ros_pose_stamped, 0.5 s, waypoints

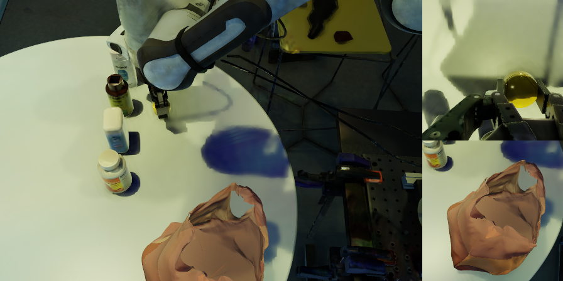R 631 -206 13, -2 1 -100, -31 95 1, 39. Camera 473 395 815, 4 -54 -84, -100 -7 0
pose: {position: {x: 0.6314, y: -0.2058, z: 0.0127}, orientation: {x: 0.155, y: -0.988, z: -0.004, w: 0.007}}
gripper: {position: 0.0395}

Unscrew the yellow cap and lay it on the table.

pose: {position: {x: 0.6281, y: -0.2090, z: 0.0129}, orientation: {x: 0.155, y: -0.988, z: -0.001, w: 0.004}}
gripper: {position: 0.0000}
